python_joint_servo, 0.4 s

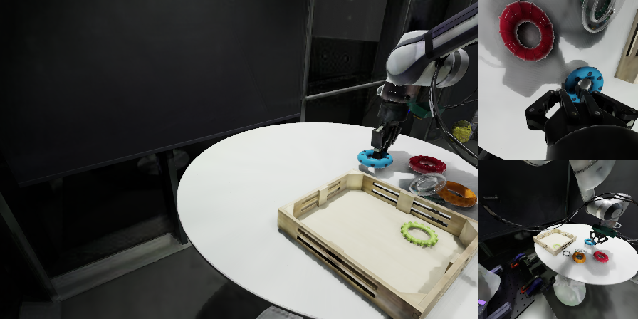R joints -26 54 12 -77 -3 126 -22, 704 -173 37, -2 17 -98, -12 98 18, 28. Camera 280 560 436, 77 -42 -47, -50 -86 -5
arm.servo_j([-0.450, 0.948, 0.214, -1.336, -0.045, 2.191, -0.385])
arm.gripper.move(0.028)

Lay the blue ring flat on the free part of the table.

arm.servo_j([-0.449, 0.938, 0.211, -1.350, -0.045, 2.194, -0.383])
arm.gripper.move(0.000)
